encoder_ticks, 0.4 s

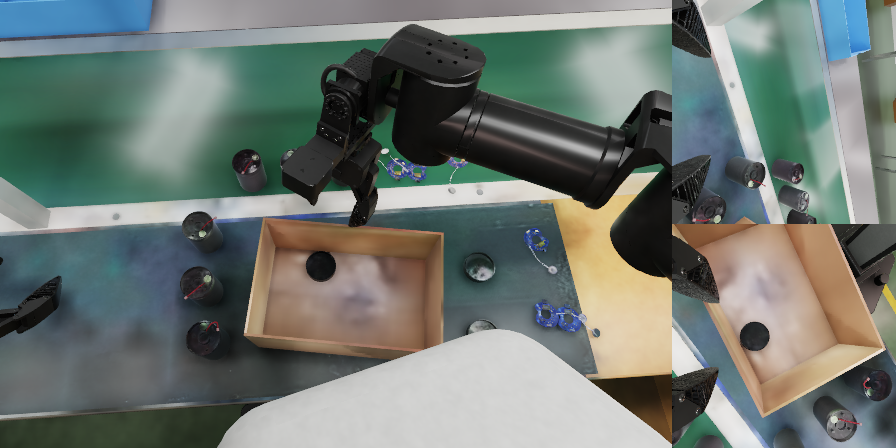R joints -82 -21 87 -83 -4 7 85, 438 15 195, -20 15 -97, 59 81 0, 65. L joints 13 17 46 -132 -19 56 -80, 371 463 218, 75 -26 -60, -35 -94 -2, 92. Camera 148 28 861, 38 -2 -93, -7 -100 0
1112,1809,3037,1104,2001,2124,3019,65,2194,2236,2576,546,1837,2682,1139,92

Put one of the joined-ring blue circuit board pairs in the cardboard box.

1119,1782,3027,1141,1950,2179,2987,64,2194,2236,2576,546,1837,2682,1139,92
